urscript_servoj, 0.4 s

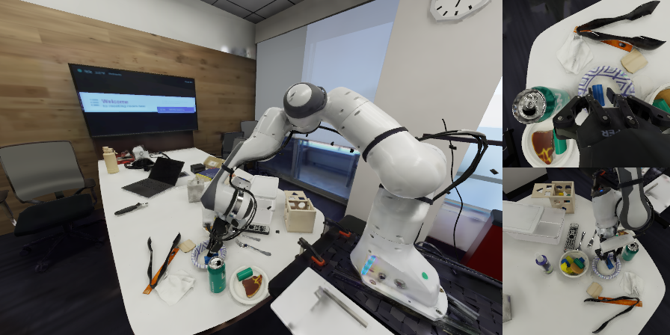R joints 1 56 32 -117 53 185 78, 503 321 65, 13 44 -89, 91 -41 -8, 42. Camera -32 574 650, 70 -63 -34, -66 -75 2
servoj([0.0167, 0.9774, 0.5594, -2.0379, 0.9194, 3.2375, 1.3656])
rq_move(135)

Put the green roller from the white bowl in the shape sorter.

servoj([-0.0109, 0.9891, 0.5851, -2.0337, 0.9278, 3.2413, 1.3373])
rq_move(132)
